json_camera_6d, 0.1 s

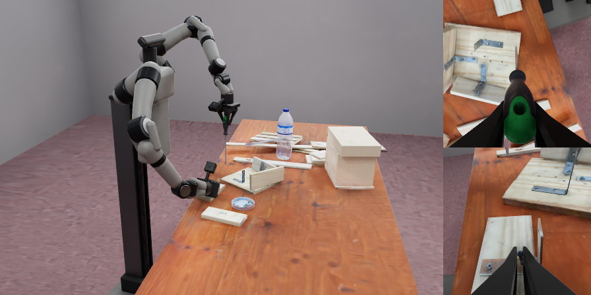R -31 168 1888, 35 0 94, 91 21 -35, 5. L 24 -113 1954, 0 94 34, -79 -21 58, 24. Camera 847, 0 -94 -34
{"right": {"position": [-0.031, 0.168, 1.888], "rotation": [0.200, -0.977, -0.074, 0.914, 0.213, -0.346], "gripper": 0.005}, "left": {"position": [0.024, -0.113, 1.954], "rotation": [-0.617, 0.268, -0.740, -0.787, -0.214, 0.578], "gripper": 0.024}}

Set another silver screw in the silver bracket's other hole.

{"right": {"position": [-0.031, 0.170, 1.888], "rotation": [0.195, -0.978, -0.073, 0.915, 0.208, -0.346], "gripper": 0.000}, "left": {"position": [0.024, -0.113, 1.953], "rotation": [-0.615, 0.269, -0.741, -0.788, -0.213, 0.577], "gripper": 0.013}}
